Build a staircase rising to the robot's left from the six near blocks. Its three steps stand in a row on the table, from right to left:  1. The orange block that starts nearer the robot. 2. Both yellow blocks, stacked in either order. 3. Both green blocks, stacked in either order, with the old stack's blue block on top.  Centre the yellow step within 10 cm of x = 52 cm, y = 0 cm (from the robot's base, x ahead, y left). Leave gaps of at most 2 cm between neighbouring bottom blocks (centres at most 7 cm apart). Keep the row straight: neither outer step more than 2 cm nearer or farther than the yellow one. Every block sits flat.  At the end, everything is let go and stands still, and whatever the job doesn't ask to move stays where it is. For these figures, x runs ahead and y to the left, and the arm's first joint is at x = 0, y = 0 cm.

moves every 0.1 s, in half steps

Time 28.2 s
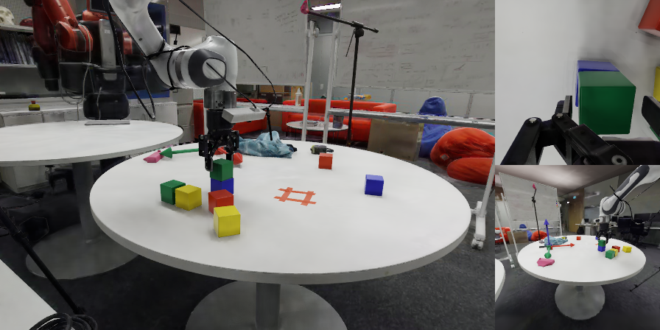C516 R483563458498600498436497424072e421439378

R509514506505496495460
R509508508505498495460
R507508506503498495460
R504484503503498496460
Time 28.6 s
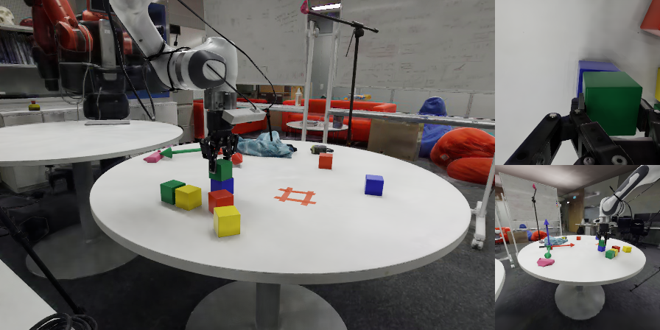C516 R484563458498600498436498423050e421438378

R502460502503496496460
R468446487503494496460
R434436472503492496490
R392448451500492498490
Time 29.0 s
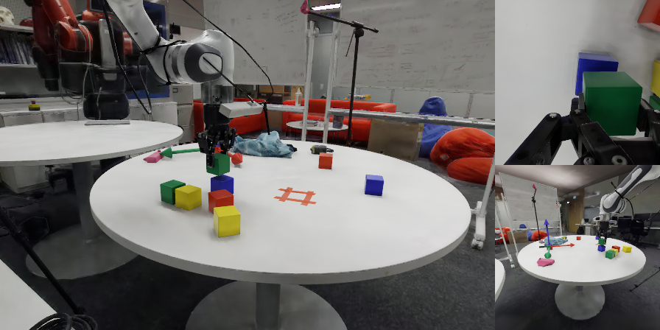C516 R480558459499600500437499422050e418435376

R363464432500490498490
R360484428501492496490
R368500427501494494490
R395510437501498494490
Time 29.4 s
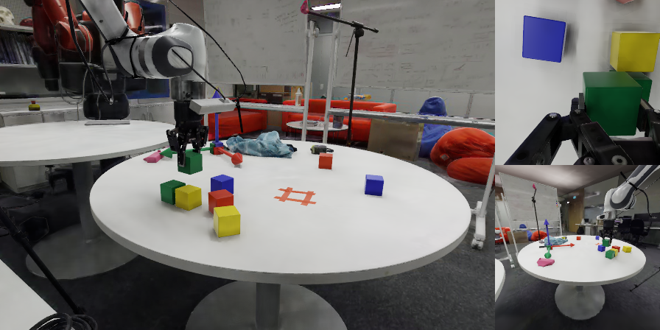C516 R461557452498600499442498419050e410427369

R421516447501500494490
R453516461501502494490
R475514474503502495490
R491506486503504495490
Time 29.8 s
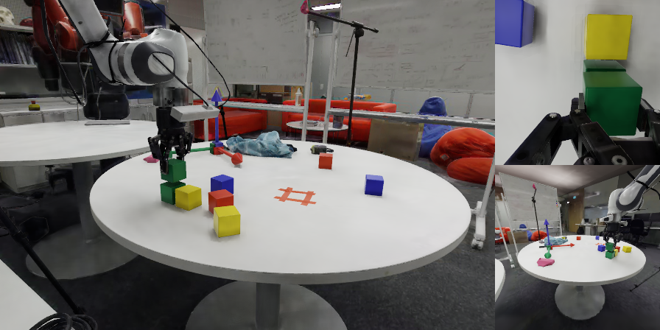C516 R453561447497600499443497418050e406424367

R498500491503504495490
R501494496503504495490
R500492498503502495490
R500492498503502495490
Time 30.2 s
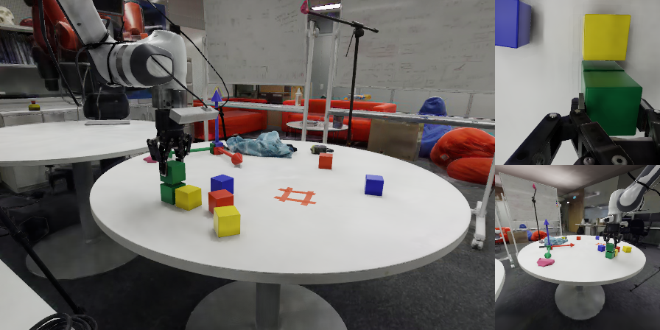C516 R452561446498600499442498418050e406424367

R501492496503502495490
R501492496
R499492496
R498494498
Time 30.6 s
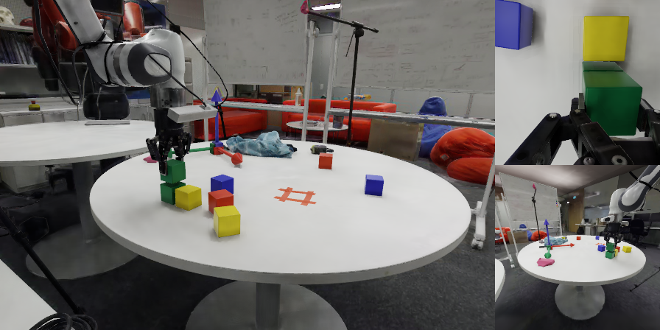C516 R452560446500600500442500419050e405423366

hold
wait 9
R503510505
R502518509
R502524509
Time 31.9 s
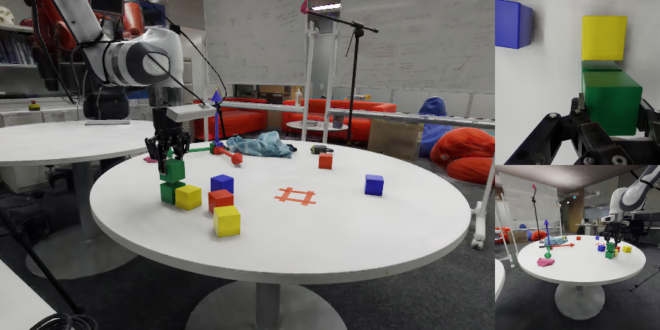C516 R452560446500600500442501419050e405423365

R502528509
R503526507
R505524507
R505516507
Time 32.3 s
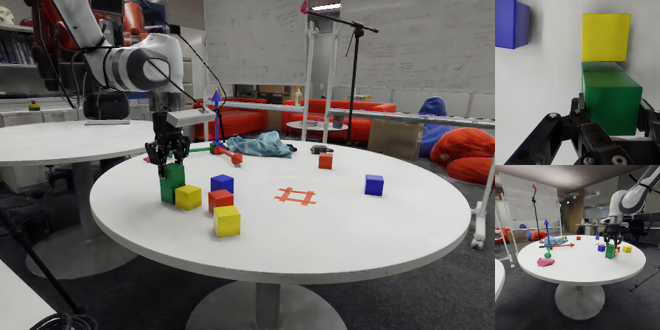C516 R452563446500600500442500419050e406424367

R505512507
R505508507498500500539
R505506507498500500539
R505484507500502500539
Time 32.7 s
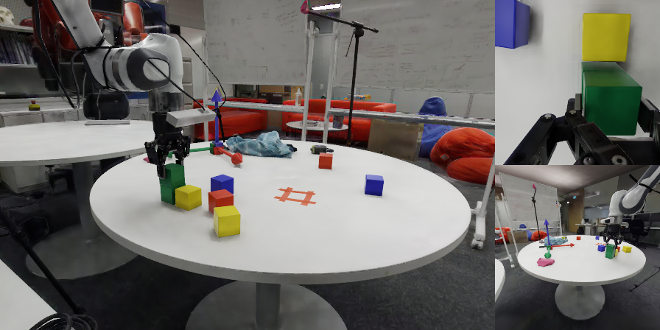C516 R452563446500600500442500419061e406424367

R505462507500502500532
R530440492500512500523
R550420474498522502514
R587430447497534504506
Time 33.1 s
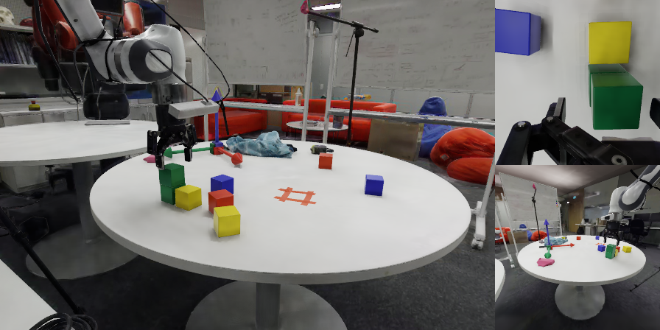C516 R456557446502600502437503422089e405422364

R613448430497542505500
R625482420497546505500
R625510420496546507500
R608538435498544508500
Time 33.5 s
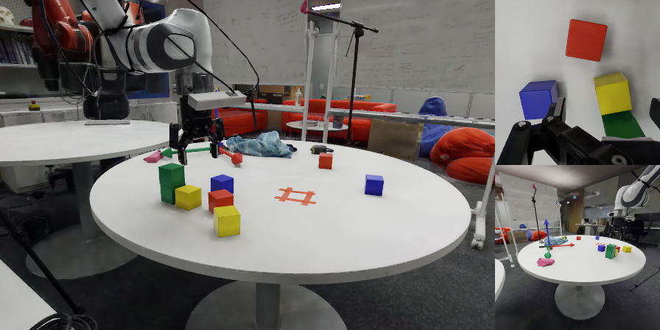C516 R476552434504600501422503438089e408422361

R592560452498540508500
R565570475498528508500
R547574491499518506500
R527562506501510504500
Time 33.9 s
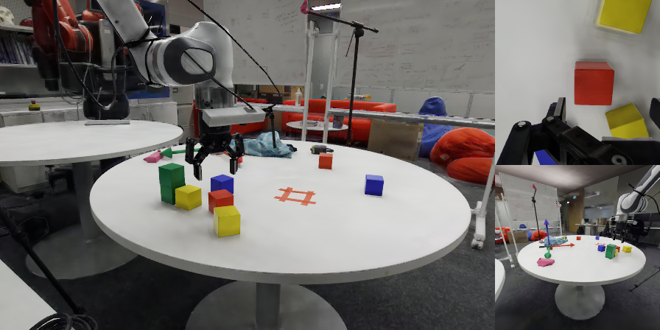C516 R485561427502600499414501449089e414425363

R518550510501506504500
R512530511
R510516510
R510508510
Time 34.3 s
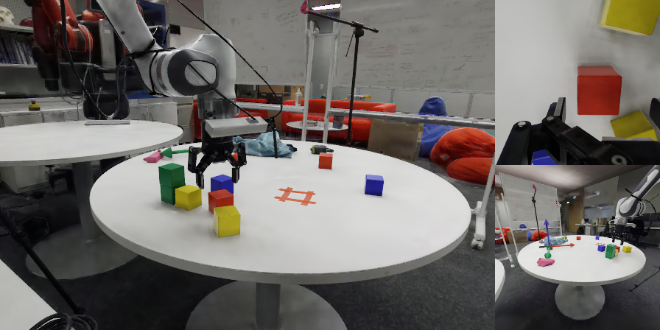C516 R486565427501600498414500449089e417428366

R509504508
R507506508
R507506506
R505506503
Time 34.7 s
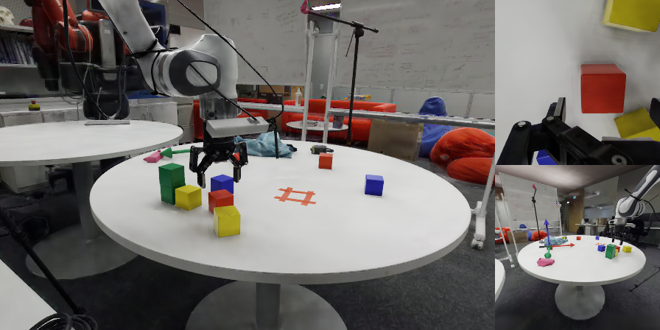C516 R487565428501600500413500451089e417428366

R502504500
hold
hold
hold
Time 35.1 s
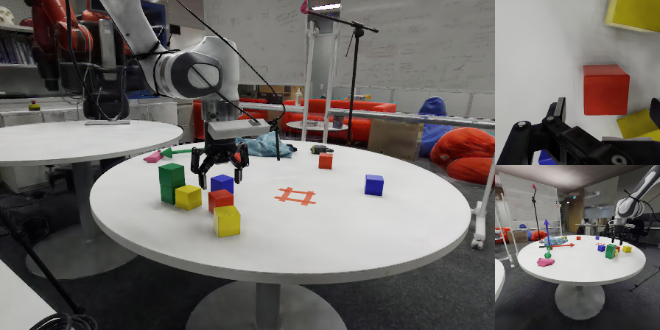C516 R487566429500600500413500451089e418429367

R498498498
R496498497
R496498497
R496498497
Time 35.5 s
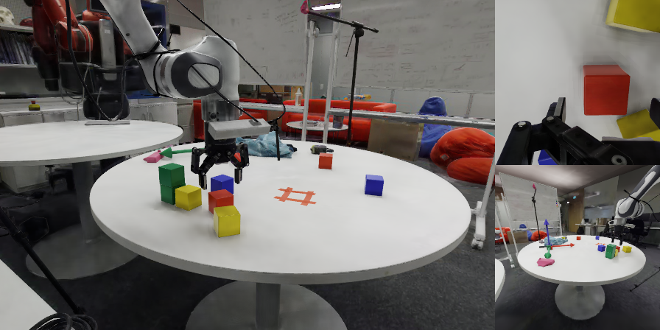C516 R487566428500600500413500450089e418429367

R496498497
R496498497
R496522497500498500500
R498544498500496500500
R498560498
R500570502
R505558507503498496460
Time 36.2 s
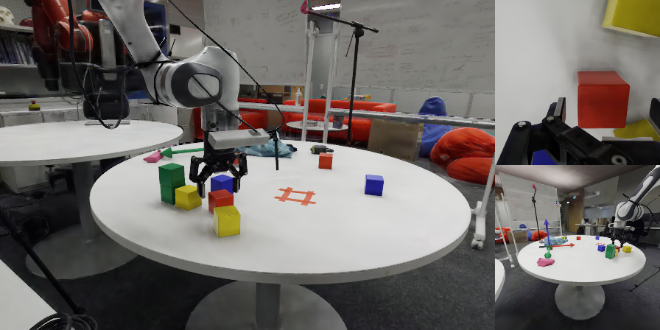C516 R486572427498600498414498449087e420431368

R506542509505498497460
R508524512505498495460
R510510512505498495460
R510504512505500495460
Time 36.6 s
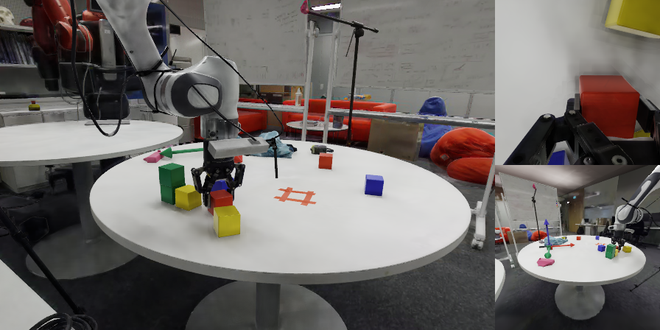C516 R486576427498600498414498448054e421433370

R508504510505500497460
R506486509503496496460
R505470507503492496460
R491464502503474496460
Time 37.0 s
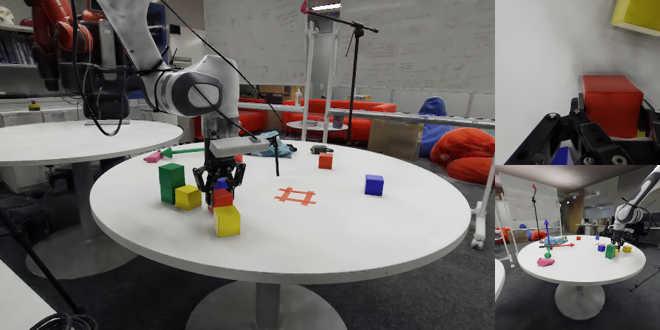C516 R487575428499600500416499446051e421433370

R478462497500456498490
R465468493500446498490
R454476484498442498490
R451486481498452500490
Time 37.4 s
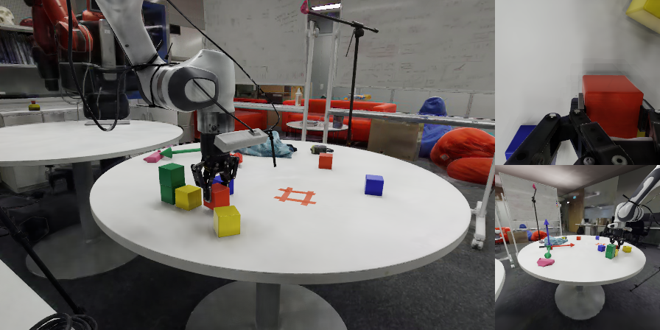C516 R483573430499600501432500427051e420431368

R453492482498464498490
R463496484498478498490
R470498488499488496490
R480496488499492496490
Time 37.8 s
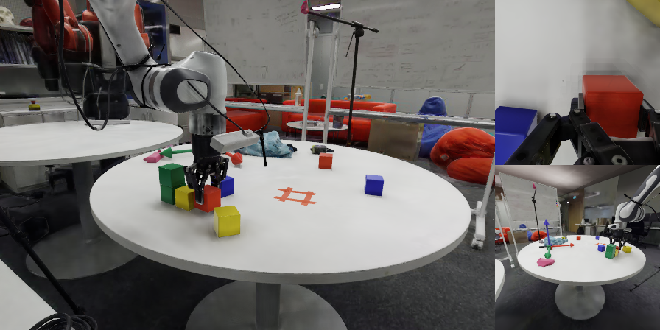C516 R478574430498600501440499420051e419430367

R488492489499496496490
R492490488499496496490
R494488489
R494488489
R494488489
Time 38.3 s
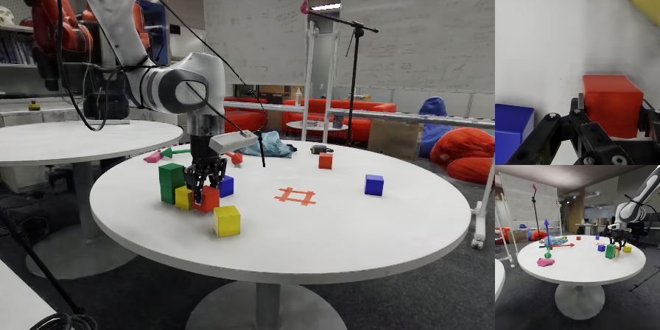C516 R477574429498600500441499419051e419430367

R494488489
R495490493
R497494495
hold
